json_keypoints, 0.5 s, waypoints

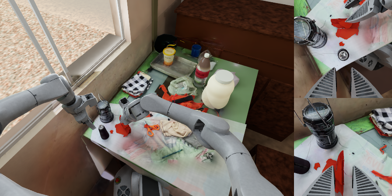R 599 125 97, 42 27 -86, 54 -84 0, 44. L 523 298 175, 6 -13 -99, -87 -50 1, 34. Camera -5 10 1025, 63 -2 -78, -6 -100 -2
{"right": {"points": [548.0, 93.0, 201.2, 581.5, 152.3, 97.3, 616.3, 98.5, 97.6]}, "left": {"points": [515.7, 313.6, 294.0, 499.7, 284.1, 175.7, 546.5, 311.0, 174.9]}}

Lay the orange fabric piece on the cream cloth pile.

{"right": {"points": [548.4, 94.4, 196.5, 580.6, 154.5, 92.5, 616.1, 99.1, 92.2]}, "left": {"points": [515.8, 313.6, 294.0, 499.1, 283.6, 175.7, 547.4, 311.3, 174.9]}}
